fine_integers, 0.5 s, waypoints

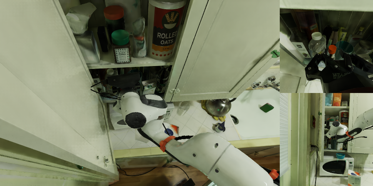R 764 79 517, 86 -27 -44, -31 -95 -1, 58. Camera 312 252 1088, 49 -29 -82, -51 -86 1
76407,7876,51733,25110,-4042,15721,5839

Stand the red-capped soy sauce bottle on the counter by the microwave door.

77777,7736,51787,24917,-3783,15914,1797
